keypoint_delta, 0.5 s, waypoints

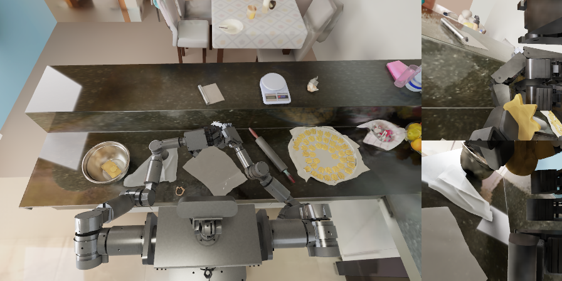R 19 1030 618, -88 46 -10, 8 -8 -99, 28, tips -60 -72 132, -66 -110 132, -40 -121 127, -6 -90 63. L 12 1005 623, 24 70 67, 78 -55 30, 23, tips -57 92 119, -58 118 115, -35 143 124, -11 105 33. Camera 1257, 1 86 51, 100 -2 0

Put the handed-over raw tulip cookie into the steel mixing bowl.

R498501497501498495500499504t500499499i500500500m500501499r500500500 L502502503495502498503497500t500500500i500500500m501499499r500500499
